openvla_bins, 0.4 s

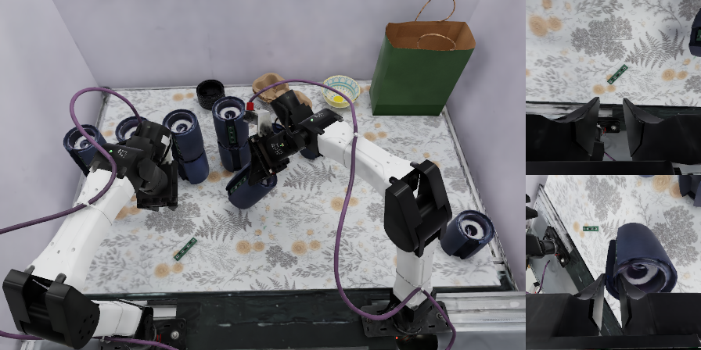R -23 6 921, -73 37 58, 51 -28 82, 17. L -223 67 873, 0 21 98, 100 -5 1, 34. Camera 952, -3 -54 -84

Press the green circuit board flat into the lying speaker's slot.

129 120 136 158 144 84 0 128 128 128 128 128 128 95
